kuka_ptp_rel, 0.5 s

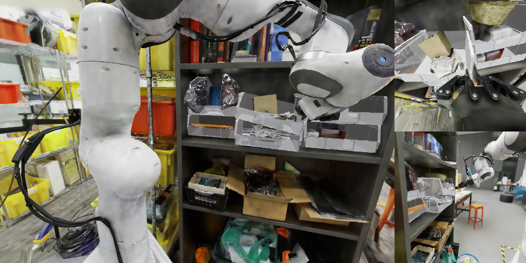R joints 5 4 -38 -117 76 120 87, 630 -191 170, 72 50 -48, 44 -87 -24, 20. Camera -100 -380 289, 65 71 -27, 74 -67 1

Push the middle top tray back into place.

PTP_REL {A1 0.61, A2 1.99, A3 0.83, A4 1.28, A5 1.78, A6 0.82, A7 -0.10}
GRIP(21.2)
